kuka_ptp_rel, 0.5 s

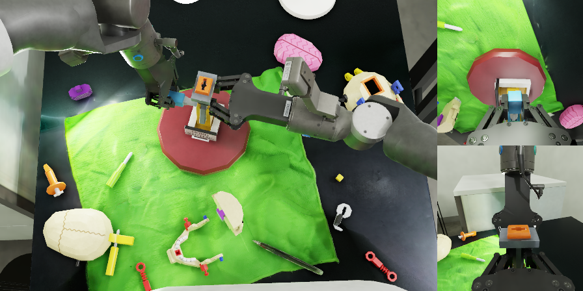R joints 56 36 -105 -72 69 -40 27, 431 32 147, 26 96 0, 96 -26 0, 16. L joints -100 21 131 -76 131 -18 49, 447 91 101, -8 -20 -98, 97 -26 -2, 19. Camera 105 19 891, 30 -1 -95, -3 -100 0

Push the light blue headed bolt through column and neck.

R: GRIP(0.0)
L: PTP_REL {A1 0.27, A2 -0.76, A3 -0.31, A4 -0.02, A5 -0.37, A6 -0.69, A7 -0.41}
L: GRIP(0.0)
